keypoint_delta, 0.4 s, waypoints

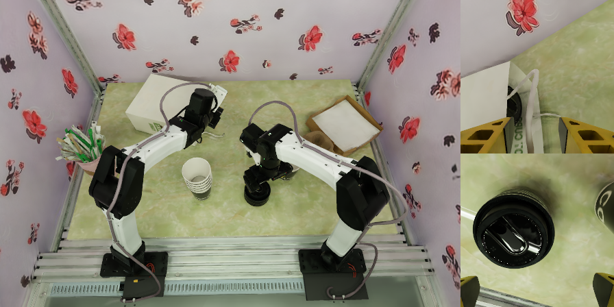R 114 855 402, 2 100 1, 89 -3 45, 86. L -68 775 655, 19 51 84, 86 32 -39, 35. Camera 965, 0 86 51, 100 0 0

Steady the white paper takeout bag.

R481503499497497503492503493 L500501500496499502504502499
